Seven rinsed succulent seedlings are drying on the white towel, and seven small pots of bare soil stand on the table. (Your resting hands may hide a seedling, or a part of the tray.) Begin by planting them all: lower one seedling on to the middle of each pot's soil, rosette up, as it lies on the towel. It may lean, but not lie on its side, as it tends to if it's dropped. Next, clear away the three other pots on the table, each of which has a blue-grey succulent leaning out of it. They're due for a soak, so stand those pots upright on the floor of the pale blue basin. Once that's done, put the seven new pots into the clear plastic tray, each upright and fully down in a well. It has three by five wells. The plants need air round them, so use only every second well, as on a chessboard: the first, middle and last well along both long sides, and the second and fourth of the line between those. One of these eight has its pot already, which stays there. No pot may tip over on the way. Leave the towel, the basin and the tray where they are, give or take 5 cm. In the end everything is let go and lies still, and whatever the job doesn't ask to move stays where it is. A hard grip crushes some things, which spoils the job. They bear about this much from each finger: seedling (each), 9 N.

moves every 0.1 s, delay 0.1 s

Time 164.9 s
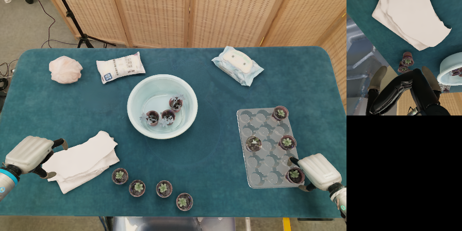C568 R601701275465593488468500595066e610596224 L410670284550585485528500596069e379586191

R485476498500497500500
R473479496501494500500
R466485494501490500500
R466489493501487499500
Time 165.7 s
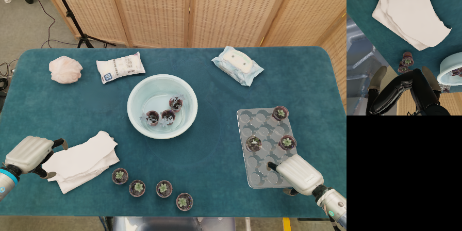C568 R578690271470594482444498583066e608585228 L410670284550585485528500596069e379586191

R466498492500487499500
R466498492501487499500
R466499492501486500500
R466500492501486500500
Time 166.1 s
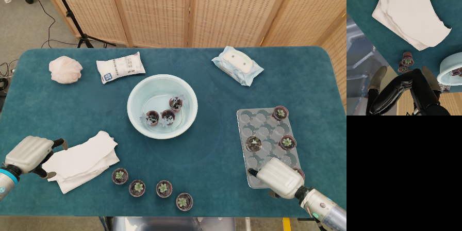C568 R564689268476594478429498570066e606584232 L410670284550585485528500596069e379586191

R465500492501486499500
R465500492500486499500
R465500492500486499500
R465500493501486499500
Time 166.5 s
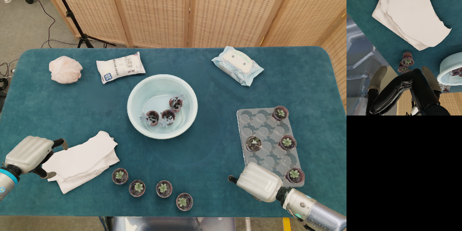C568 R551689264482595475416498555066e603585237 L410670284550585485528500596069e379586191

R465500492501486500500
R465500493501486500500
R465500492501486499500
R464500492501486499500
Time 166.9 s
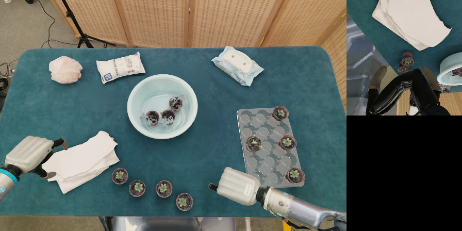C568 R536689261488596473407499537066e598585243 L410670284550585485528500596069e379586191

R465501493501487500500
R465502493501487500500
R466502492501486499500
R469502493501487499500
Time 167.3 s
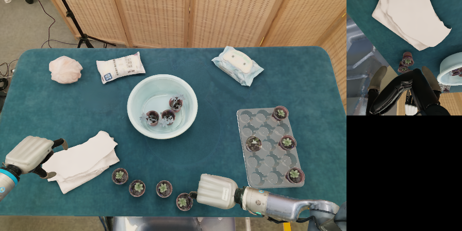C568 R522690258494596473402499518066e592587250 L410670284550585485528500596069e379586191

R479502496501492500500
R484504497501496500500
R485506498500497499500
R485505497499497500500
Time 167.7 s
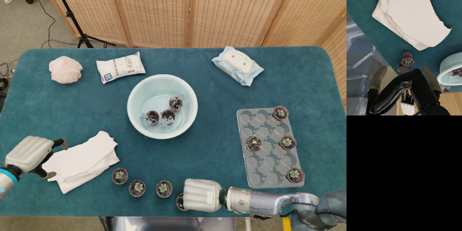C568 R513691256498596474400500506066e586589254 L410670284550585485528500596069e379586191

R488504498
R491504499501499499500
R492503499501498499500
R492502498
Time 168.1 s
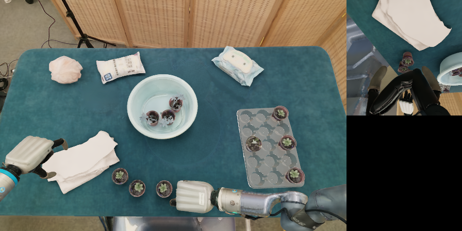C568 R509693255499597474400500504066e584591256 L410670284550585485528500596069e379586191

R493502499
R493502499500499500500
R494502499
R497501500
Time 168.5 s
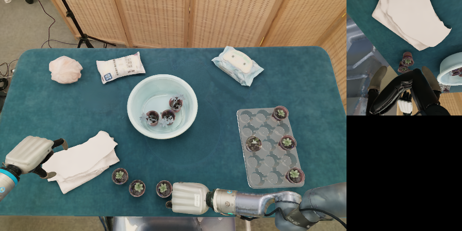C568 R506694254499597474400500503066e583593256 L410670284550585485528500596069e379586191

hold
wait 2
R499508502
R499515502
R499518500
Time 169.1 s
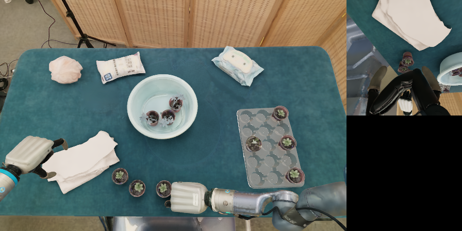C568 R505696255499597474400500502066e582595257 L410670284550585485528500596069e379586191

R501519498
R501514498
R501509498
R501504499500500500469
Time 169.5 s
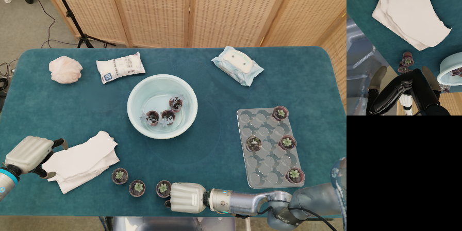C568 R505702255499597474400500502066e581600257 L410670284550585485528500596069e379586191

R501502499499500500469
R501501499499500500489
R501501499500499500494
R501501499500499500494
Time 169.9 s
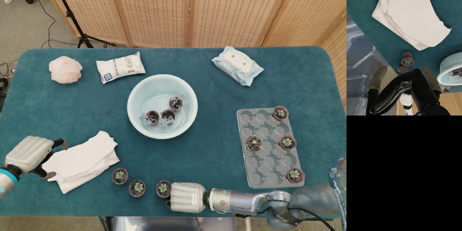C568 R505702255499596474400500503051e580601257 L410670284550585485528500596069e379586191

R501501499500500500494
R501497499500500500504
R501492499
R504478504
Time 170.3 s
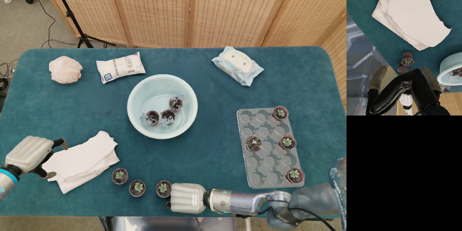C568 R505702255499596474400500502051e581599257 L410670284550585485528500596069e379586191

R507467508500501500500
R515466516501506500500
R522470522501511500500
R527480524501513500500
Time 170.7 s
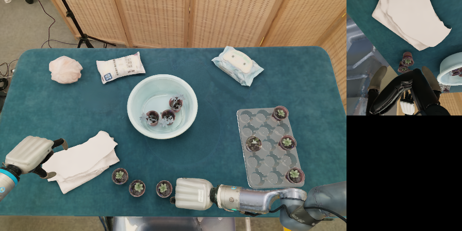C568 R510690258499596474400501507051e584589256 L410670284550585485528500596069e379586191

R527486524501512501500
R527489522500511501500
R516493514501506500500
R517495514501506500500
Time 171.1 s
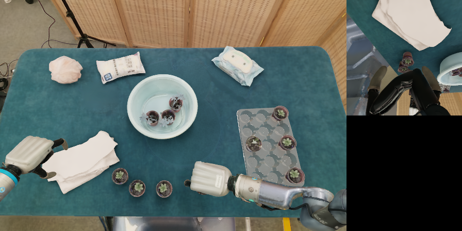C568 R521685267494597475403500523051e589581251 L410670284550585485528500596069e379586191

R523495519500510501500
R529495524501511500500
R528496523500511500500
R528497524500511500500
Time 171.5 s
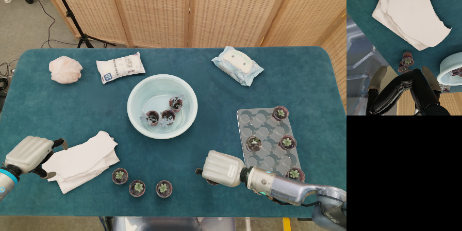C568 R530683275490596475407500536051e592579248 L410670284550585485528500596069e379586191

R528498523501511500500
R528498523501510500500
R528499523500511500500
R528499523501511500500
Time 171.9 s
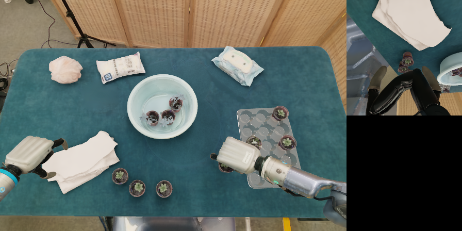C568 R541683284487596477413500550051e594578246 L410670284550585485528500596069e379586191

R528499522500511500500
R528498523501511500500
R528499523501510500500
R527500523500510500500
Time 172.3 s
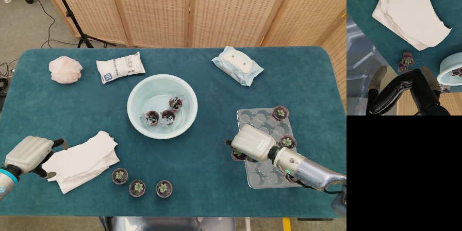C568 R552683293484596479422500563051e596578245 L410670284550585485528500596069e379586191

R527500524501511500500
R526501522501511500500
R526502522500510500500
R526502523500510500500
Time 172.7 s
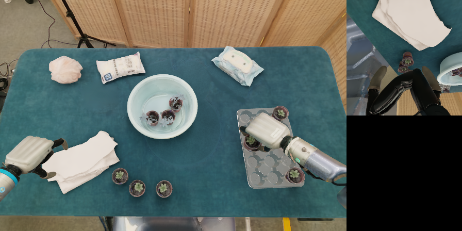C568 R564684302481597482433500574051e596580244 L410670284550585485528500596069e379586191

R527503522501510500500
R525505521501510501500
R523507519500509500500
R519506516500508500500
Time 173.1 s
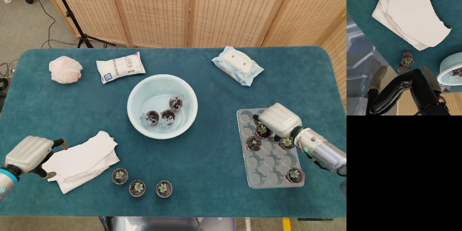C568 R575686311479597485444500583051e597583245 L410670284550585485528500596069e379586191

R514504513501506500500
R508502508501504501500
R506504506
R505507506
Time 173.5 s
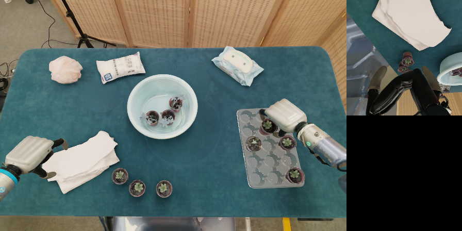C568 R580688315477597487451500587051e596587246 L410670284550585485528500596069e379586191

R505507504
R504506502
R504505503500501500500
R504505503
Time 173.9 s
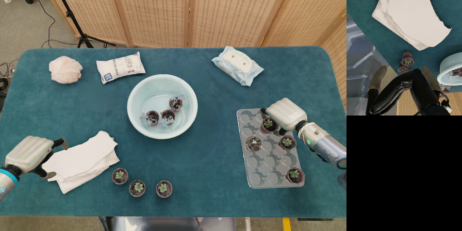C568 R582691317477597487451500587051e596590246 L410670284550585485528500596069e379586191

R504505502
R504505502
R502503501
hold
